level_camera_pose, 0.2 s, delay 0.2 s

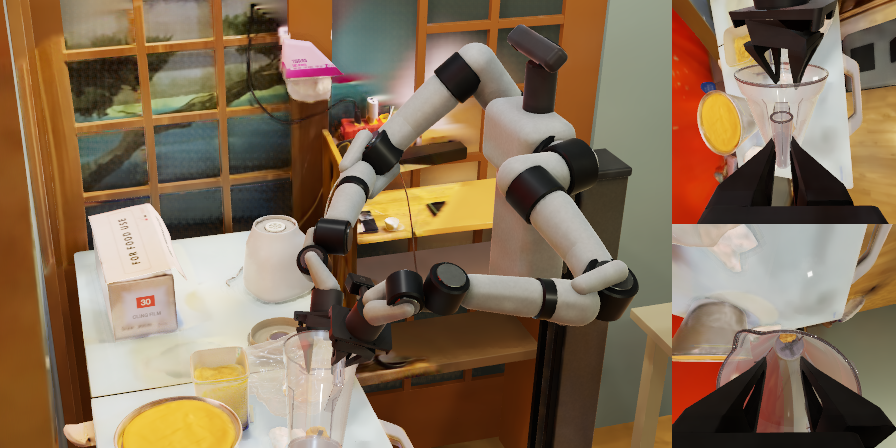R -26 1020 1525, -9 69 -72, 98 -6 -17, 40. L 6 949 1440, -38 88 29, 92 36 14, 16. Camera 1203, 0 44 90, 100 0 0
R493755631491569428598494483040 L502737610462588529592536514016

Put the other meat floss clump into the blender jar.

R494748644490570429598493479042 L502737610462588530592536514000
